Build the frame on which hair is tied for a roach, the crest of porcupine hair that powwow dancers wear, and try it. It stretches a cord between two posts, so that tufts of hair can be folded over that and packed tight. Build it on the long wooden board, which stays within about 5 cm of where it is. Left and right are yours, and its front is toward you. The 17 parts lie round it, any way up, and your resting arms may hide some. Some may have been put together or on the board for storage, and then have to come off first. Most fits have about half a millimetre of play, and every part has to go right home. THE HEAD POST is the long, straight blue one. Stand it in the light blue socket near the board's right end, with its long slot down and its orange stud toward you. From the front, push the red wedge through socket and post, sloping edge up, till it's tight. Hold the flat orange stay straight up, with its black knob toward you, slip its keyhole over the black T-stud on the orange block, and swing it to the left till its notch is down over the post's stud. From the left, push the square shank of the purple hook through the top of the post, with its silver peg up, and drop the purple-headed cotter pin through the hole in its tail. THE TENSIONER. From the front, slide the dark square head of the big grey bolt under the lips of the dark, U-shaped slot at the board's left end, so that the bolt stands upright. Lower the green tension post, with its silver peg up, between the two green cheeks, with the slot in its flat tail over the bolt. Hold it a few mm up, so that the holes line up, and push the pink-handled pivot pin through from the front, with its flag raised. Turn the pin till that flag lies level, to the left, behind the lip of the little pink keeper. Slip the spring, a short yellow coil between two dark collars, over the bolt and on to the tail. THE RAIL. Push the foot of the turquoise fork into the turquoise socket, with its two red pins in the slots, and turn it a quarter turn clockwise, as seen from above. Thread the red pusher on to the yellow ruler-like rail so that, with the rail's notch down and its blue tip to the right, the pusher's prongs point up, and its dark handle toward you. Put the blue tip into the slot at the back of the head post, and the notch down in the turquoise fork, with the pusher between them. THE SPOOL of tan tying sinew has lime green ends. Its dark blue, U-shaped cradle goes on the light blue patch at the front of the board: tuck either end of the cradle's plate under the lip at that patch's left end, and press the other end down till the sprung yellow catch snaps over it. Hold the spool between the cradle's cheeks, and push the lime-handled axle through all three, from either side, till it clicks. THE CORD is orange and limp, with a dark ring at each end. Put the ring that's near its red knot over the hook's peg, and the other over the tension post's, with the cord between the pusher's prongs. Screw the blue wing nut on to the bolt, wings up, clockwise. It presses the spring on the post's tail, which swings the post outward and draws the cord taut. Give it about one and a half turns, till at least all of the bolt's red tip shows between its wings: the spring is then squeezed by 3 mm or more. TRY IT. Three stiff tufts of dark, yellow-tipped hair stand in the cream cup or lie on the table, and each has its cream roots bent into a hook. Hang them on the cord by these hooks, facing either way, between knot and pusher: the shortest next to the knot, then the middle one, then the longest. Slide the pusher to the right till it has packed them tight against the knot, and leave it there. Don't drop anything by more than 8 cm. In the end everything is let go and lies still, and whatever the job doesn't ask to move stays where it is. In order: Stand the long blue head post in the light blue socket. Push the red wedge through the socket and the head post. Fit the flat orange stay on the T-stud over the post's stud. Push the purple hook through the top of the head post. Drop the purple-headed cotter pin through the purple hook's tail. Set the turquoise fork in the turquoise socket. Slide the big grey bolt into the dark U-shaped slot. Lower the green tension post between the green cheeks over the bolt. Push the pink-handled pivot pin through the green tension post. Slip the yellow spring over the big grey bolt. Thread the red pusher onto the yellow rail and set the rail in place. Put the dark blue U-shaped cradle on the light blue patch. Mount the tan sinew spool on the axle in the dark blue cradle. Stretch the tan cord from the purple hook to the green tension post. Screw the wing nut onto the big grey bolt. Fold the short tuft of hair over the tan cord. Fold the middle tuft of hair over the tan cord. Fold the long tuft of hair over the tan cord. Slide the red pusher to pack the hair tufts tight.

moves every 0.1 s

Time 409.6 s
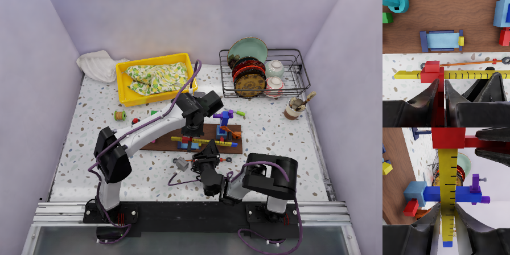C562 R521713351484508598506401509018 L503705353498592539600506493008

L516500498501500497493
L518500498501500496493
L517500498501500495493
L517500498500499495493
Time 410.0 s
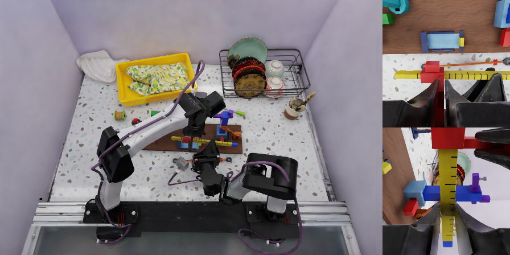C562 R522713351485507599506401508018 L503704353496592540599508492008

R498501499 L516501498500499494493
R498501499 L516501498500499494493
R498501499 L516501498500499494493
R498501499 L516501498500499494493
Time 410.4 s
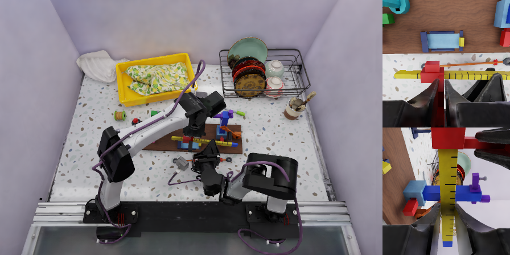C562 R522713351485507599506401508018 L504704353495592540599509492008

R498501499 L515501498500500494493
R498501499 L514501499500500494493
R497501500 L513500499500500495493
R497501500 L513500499500500495493
